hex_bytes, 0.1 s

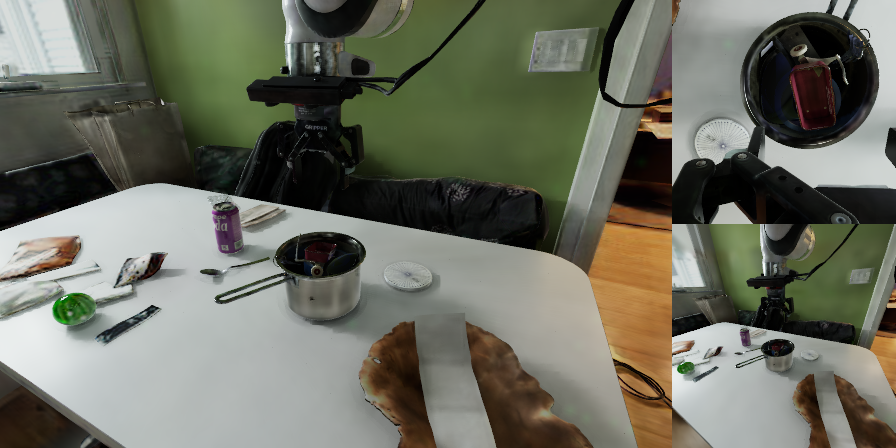R -32 193 566, -1 100 0, -91 -1 42, 87. Camera 434, -1 43 90, 100 3 0

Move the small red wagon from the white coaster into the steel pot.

7FF804806800800800000
